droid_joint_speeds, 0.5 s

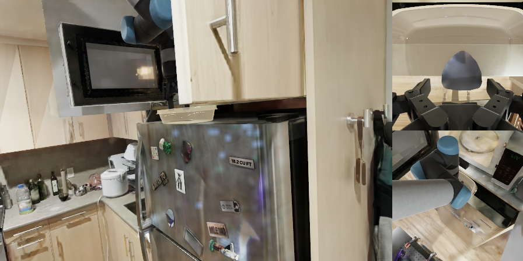R joints -185 -51 95 -136 -90 -5, 665 75 -23, 2 0 -100, 0 -100 0, 85. Camera 228 -558 -29, 62 78 -10, 77 -63 -8

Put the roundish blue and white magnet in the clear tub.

[-0.06, -0.13, 0.97, -1.56, 0.11, -0.03, 0.12]
